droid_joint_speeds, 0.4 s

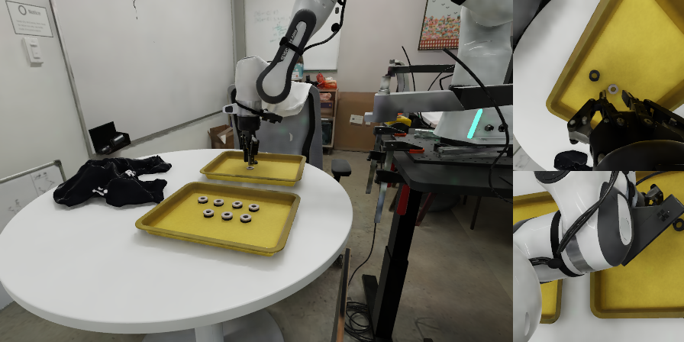R joints -7 54 5 -100 -10 155 -29, 637 -14 32, 2 1 -100, -57 82 -1, 39. Camera 403 872 342, 21 -91 -36, -97 -22 -1

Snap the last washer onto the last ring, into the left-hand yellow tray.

[0.00, 0.05, -0.01, 0.02, -0.01, 0.03, 0.00, 0.55]
